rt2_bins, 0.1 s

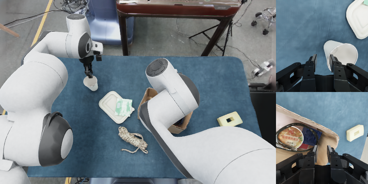R 467 -241 191, -8 -44 -89, 5 -90 44, 21. L 684 222 92, -23 5 -97, -96 -15 22, 28. Camera 252 -42 870, 39 -1 -92, 2 -100 1

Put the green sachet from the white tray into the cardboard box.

0 128 128 128 128 128 128 191 129 126 136 126 130 128 172
